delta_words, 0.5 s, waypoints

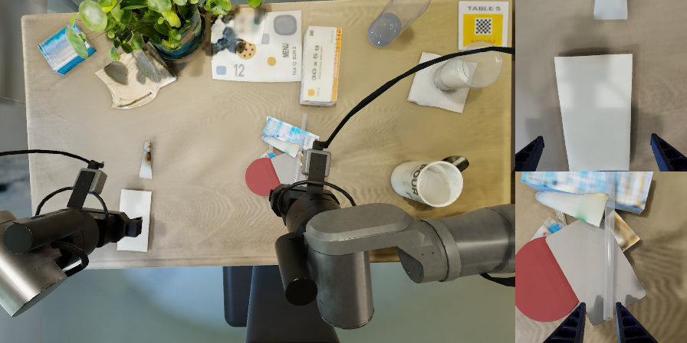R 67 601 -62, -8 96 29, 98 12 -14, 25. L -317 621 -129, 1 100 3, 99 -1 -11, 83. Camera 699, -2 100 -5, 100 2 0

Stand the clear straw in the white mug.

R right 7 down 33 away 8 ccw 2 tipleft 3 close 1 L right 0 tipaway 0 open 1
